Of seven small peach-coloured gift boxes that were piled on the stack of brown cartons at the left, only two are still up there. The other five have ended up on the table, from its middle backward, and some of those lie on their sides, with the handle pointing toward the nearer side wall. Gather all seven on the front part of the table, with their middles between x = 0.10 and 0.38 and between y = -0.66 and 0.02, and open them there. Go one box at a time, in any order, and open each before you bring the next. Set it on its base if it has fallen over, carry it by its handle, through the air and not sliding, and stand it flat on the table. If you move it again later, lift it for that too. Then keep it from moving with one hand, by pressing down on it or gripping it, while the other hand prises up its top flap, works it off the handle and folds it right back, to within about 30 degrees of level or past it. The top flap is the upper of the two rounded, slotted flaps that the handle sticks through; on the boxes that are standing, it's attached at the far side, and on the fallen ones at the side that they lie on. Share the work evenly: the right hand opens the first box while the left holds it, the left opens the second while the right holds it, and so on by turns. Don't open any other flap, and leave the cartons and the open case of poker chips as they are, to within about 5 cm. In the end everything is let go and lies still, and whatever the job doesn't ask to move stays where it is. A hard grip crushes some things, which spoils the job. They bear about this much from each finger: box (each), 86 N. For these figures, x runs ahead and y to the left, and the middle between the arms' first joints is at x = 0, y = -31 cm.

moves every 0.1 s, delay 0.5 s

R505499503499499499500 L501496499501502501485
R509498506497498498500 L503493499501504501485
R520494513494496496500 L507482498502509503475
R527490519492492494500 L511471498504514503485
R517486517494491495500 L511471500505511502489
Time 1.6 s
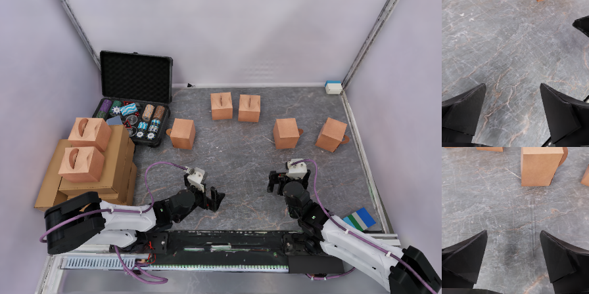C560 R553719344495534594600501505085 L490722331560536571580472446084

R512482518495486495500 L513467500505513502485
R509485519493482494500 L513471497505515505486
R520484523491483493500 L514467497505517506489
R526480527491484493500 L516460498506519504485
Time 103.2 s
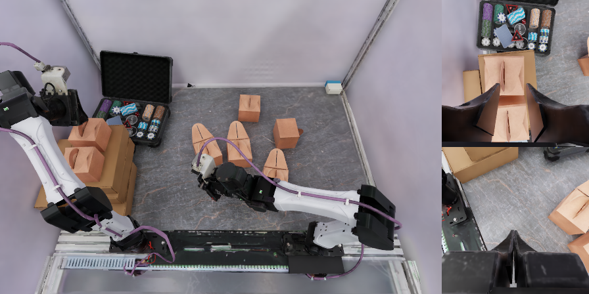C560 R478694324420546538544501590000 L387656368504570571600500494040

L496498496
L499498496
L502498496
L504498495
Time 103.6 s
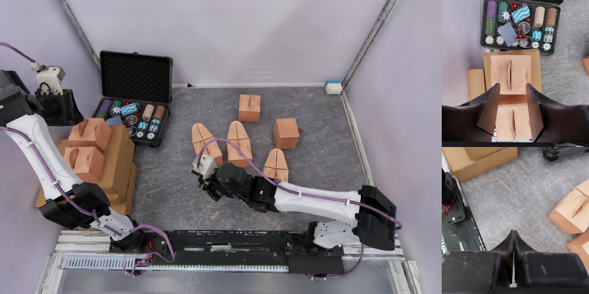C560 R478694324420546539544500590000 L384656368503571570600500495040

L506498496
L506498496
L505498496
L505497496
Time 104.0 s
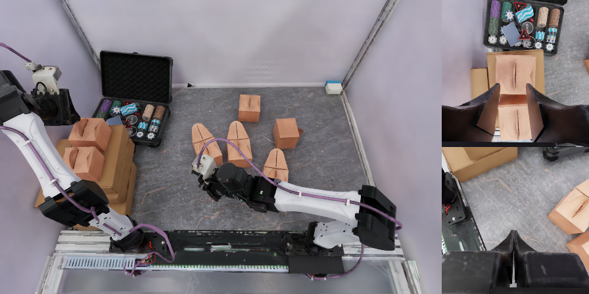C560 R478694324420546539544500590000 L381656368502571570600500497040

L504497497
L502499498
hold
hold
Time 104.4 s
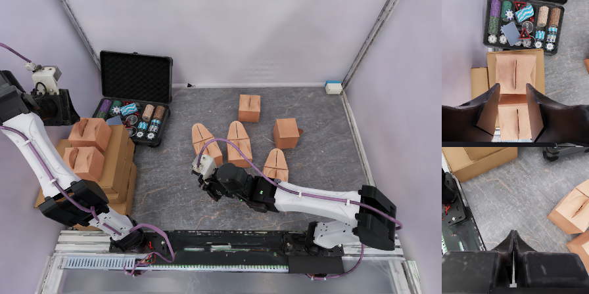C560 R478694324420546539544500590000 L382656367503572570600500496040

hold
hold
hold
L499510502500501500495
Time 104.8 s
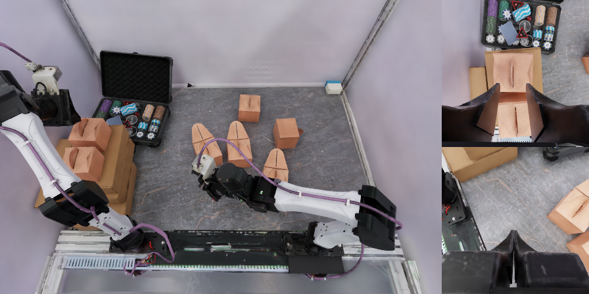C560 R478694324420546539544500590000 L383655367504572570600499495040

L497519503500501500495
L496533504500501500489
L495537504501501502493
L496524509504501504492
L496510515506501505500
L496499519507500506500
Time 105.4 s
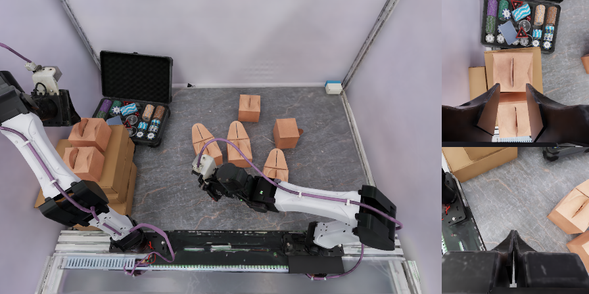C560 R478694324420546539544500590000 L383658367505572569600498494036

L498498518506500505500
L500500512503500503492
L501501508502499502492
L500503505501498501476
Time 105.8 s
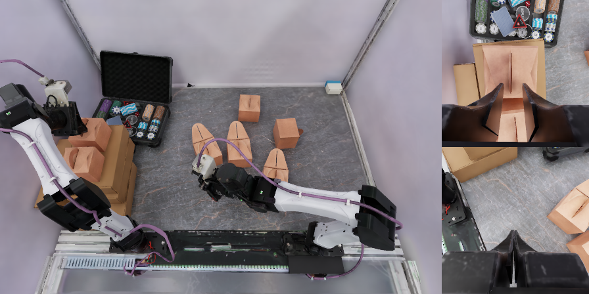C560 R478694324420546539544500590000 L383670366508575565600494494027

L500503504501498501481
L500504503500499501488
L500503503
L501497503
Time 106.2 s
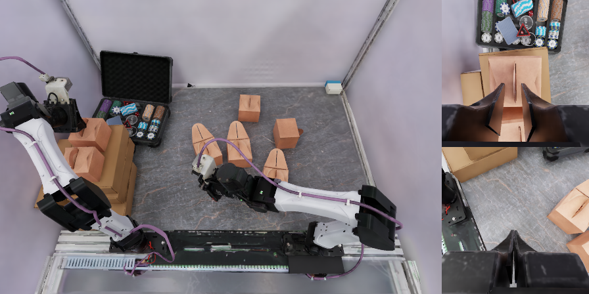C560 R478694324420546539544500590000 L382669370506572569600498493019

L501490503
L501478503
L500467503
L502469501
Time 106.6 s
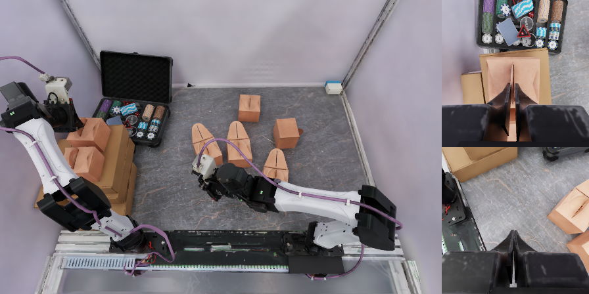C560 R478694324420546539544500590000 L381669370506572569600499493004

L504477499
L506492496497499498496
L505500497497499498496
L504503498497499498496
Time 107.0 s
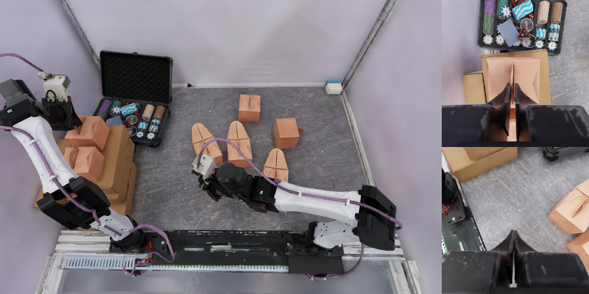C560 R478694324420546539544500590000 L381664371505571570600500493004

L503502500
L502502501
L502500502
L501499502
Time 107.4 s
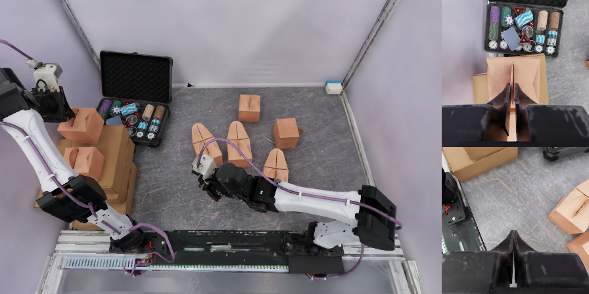C560 R478694324420546539544500590000 L381657371505571571600500493004

L501499502
hold
L498500500
L497500500
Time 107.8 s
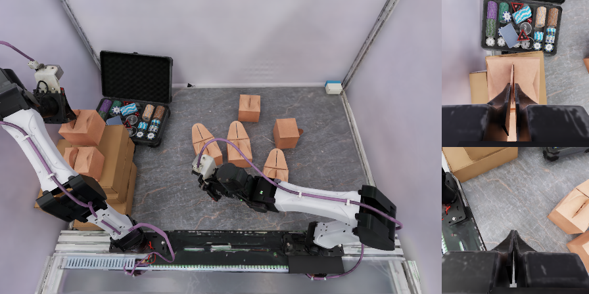C560 R478694324420546539544500590000 L381658371506572569600499493004

L498499500
L498499501
hold
hold
